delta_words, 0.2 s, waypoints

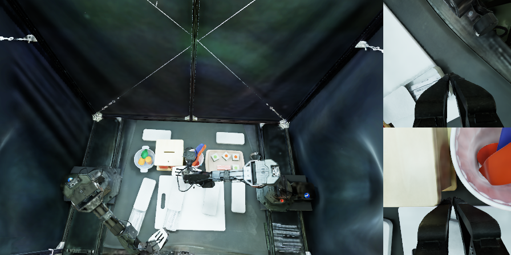R -26 1172 303, -21 88 42, 97 25 -5, 0. L -95 1169 -31, 49 86 12, -62 44 -66, 0. Camera 1234, 2 90 43, 100 -2 0

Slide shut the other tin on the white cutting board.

R left 3 up 1 near 6 ccw 1 L right 3 down 2 away 6 tipaway 1 ccw 1
